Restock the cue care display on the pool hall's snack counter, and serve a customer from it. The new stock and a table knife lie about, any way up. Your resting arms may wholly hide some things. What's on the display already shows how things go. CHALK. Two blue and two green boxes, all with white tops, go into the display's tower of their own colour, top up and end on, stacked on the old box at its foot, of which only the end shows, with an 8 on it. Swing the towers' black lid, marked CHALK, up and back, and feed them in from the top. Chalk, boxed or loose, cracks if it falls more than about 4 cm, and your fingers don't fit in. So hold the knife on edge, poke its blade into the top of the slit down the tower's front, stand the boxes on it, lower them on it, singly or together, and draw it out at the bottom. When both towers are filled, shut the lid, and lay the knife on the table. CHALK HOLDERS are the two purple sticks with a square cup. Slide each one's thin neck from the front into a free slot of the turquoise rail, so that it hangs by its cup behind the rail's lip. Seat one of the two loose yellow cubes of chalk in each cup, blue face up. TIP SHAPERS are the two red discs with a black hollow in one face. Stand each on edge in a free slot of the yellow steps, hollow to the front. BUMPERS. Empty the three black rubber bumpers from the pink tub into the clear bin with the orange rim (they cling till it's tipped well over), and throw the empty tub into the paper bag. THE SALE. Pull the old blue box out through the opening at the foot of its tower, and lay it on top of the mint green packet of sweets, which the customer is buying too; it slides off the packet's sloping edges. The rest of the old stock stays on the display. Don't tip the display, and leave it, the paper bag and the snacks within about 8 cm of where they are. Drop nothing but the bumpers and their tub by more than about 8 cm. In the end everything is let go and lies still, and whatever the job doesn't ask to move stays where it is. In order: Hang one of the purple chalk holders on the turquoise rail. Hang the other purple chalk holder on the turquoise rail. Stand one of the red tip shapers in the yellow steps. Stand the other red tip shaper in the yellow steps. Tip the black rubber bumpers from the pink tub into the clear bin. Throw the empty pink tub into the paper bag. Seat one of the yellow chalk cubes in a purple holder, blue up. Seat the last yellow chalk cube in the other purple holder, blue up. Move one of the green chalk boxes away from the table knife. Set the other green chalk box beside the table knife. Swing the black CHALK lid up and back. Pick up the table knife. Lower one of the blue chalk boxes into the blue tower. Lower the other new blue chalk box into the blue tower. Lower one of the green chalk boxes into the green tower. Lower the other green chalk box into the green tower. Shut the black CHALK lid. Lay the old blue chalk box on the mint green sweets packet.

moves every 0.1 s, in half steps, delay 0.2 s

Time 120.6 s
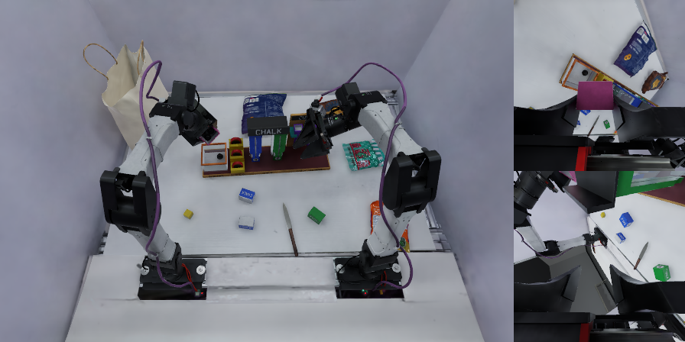C561 R532681370412547492547588501059 L460694399507583556570456556056

L487470549525502513490
L484474549522502513490
L485472546522502513490
L485470540521500511490
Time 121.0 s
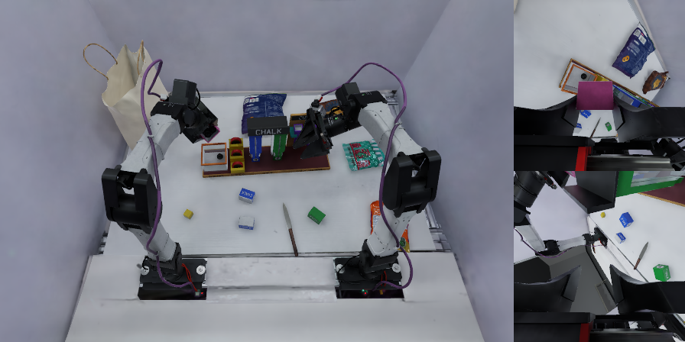C561 R532681370412547492547588501059 L460694402507582557573456553056

L485466537521500508490
L485464537521498508490
L485464535521498508490
L485464535519498507490
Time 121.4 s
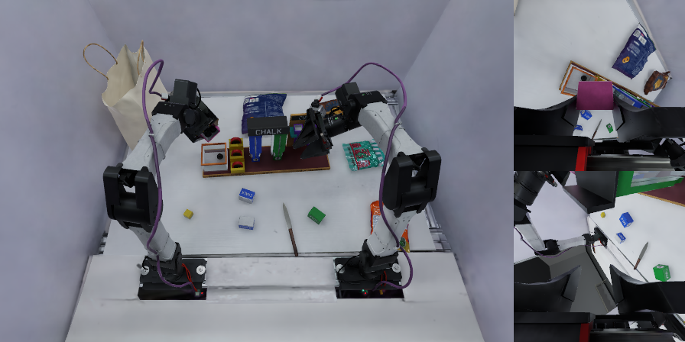C561 R532681370412547492547588501059 L460695403507581558574457552056

L487466530517498507490
L492470524514498504490
L495480515508500503490
L497492505
